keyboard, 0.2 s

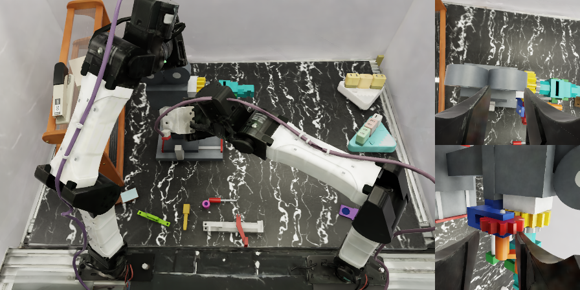R -58 653 498, -55 53 64, 3 -76 65, 42. L -128 515 554, -1 51 86, 99 -11 7, 37. Camera 921, -3 85 52, 100 4 0

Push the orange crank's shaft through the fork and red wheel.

R> d2 r11 s15 e1
